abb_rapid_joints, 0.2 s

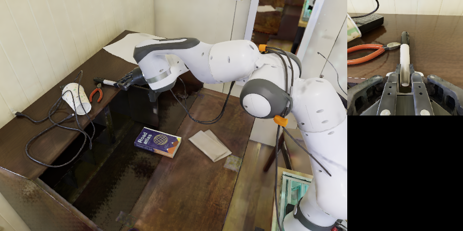R joints -12 34 -4 -85 92 164 -97, 831 -242 269, 87 3 -50, 2 -100 -1, 16. Camera 294 555 945, 25 -69 -68, -94 -33 0
MoveAbsJ [-12.1,34.1,-4.1,-85.5,91.9,164.2,-97.1], vmax, fine, tool0;
g_MoveTo 16.1;

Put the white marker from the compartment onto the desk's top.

MoveAbsJ [-12.2,34.0,-4.3,-85.7,91.4,163.9,-97.3], vmax, fine, tool0;
g_MoveTo 36.0;
